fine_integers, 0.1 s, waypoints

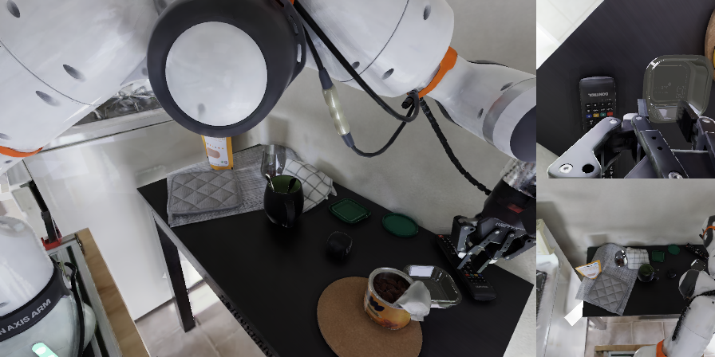R 628 -382 95, -14 13 -98, -71 68 19, 35. Camera 112 -426 507, 54 65 -54, 77 -64 0
62788,-38151,9462,11932,-28100,-2634,3487

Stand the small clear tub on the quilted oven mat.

63079,-38460,7186,12061,-28049,-2834,3530
